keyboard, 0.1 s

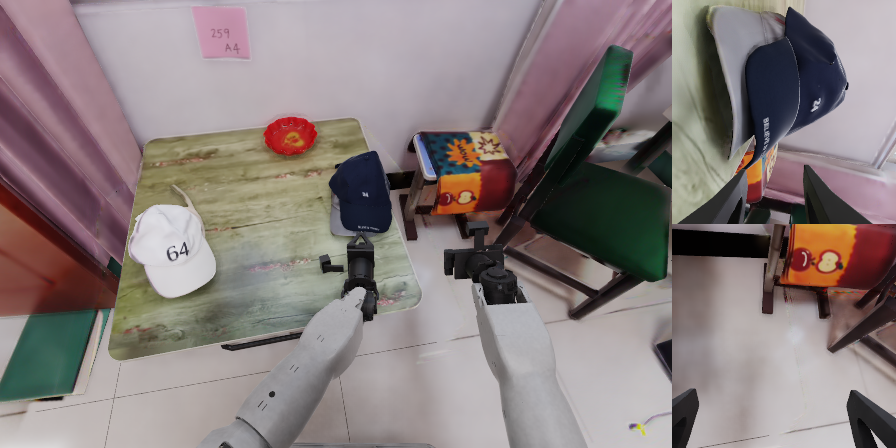R 346 737 430, 8 62 78, 99 -14 1, 89. L 80 757 473, 8 24 97, -7 -97 25, 35. Base. Camera 842, 1 82 57, 100 -2 0

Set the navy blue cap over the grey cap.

R> x1 L> a1 r16 s11 i1 z16
